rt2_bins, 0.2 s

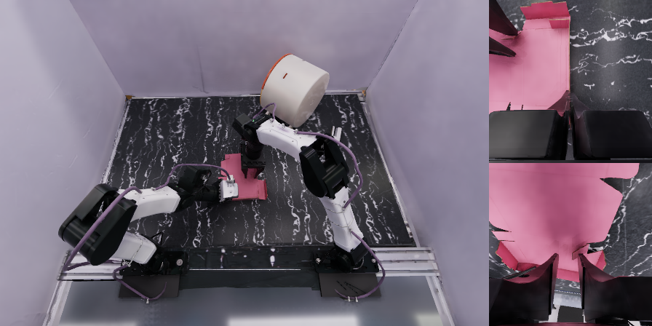R 314 -6 36, 1 11 -99, 6 -99 -11, 30. L 211 71 30, 12 -81 -57, -99 -5 -14, 1. Camera -127 16 856, 51 0 -86, -1 -100 0

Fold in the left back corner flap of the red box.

0 127 127 128 129 129 128 173 128 128 128 128 128 128 255
